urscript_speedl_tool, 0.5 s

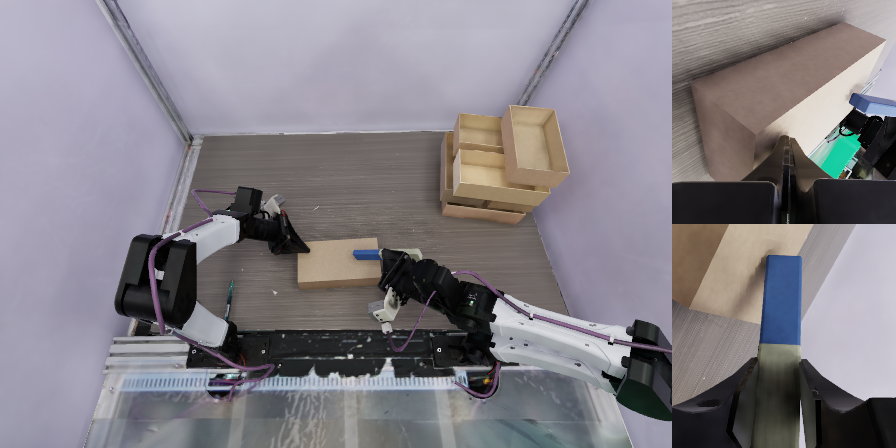R 109 732 313, -63 54 56, -49 -83 25, 31. L -105 785 370, 75 64 16, 62 -76 18, 0. Camera 856, -2 87 49, 100 3 0

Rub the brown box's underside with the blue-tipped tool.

speedl(in_tool([0.177, 0.078, 0.143, 0.32, 0.05, -0.17]), a=5) # right
rq_move(255) # right
speedl(in_tool([0.000, 0.000, 0.000, 0.00, 0.00, 0.00]), a=5) # left
rq_move(255) # left
